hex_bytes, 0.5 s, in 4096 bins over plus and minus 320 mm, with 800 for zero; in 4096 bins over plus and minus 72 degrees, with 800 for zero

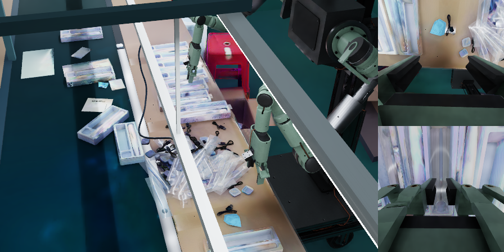R 5 1305 2132, -16 99 -4, -22 1 97, 18. L 237 1164 1239, -2 100 1, -28 -1 96, 75. Base. Head -15 54. Camera 1363, 0 61 80, 100 0 0

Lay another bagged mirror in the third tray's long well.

7FA7FC8268018067FC58D800800800800800800000800800800800800
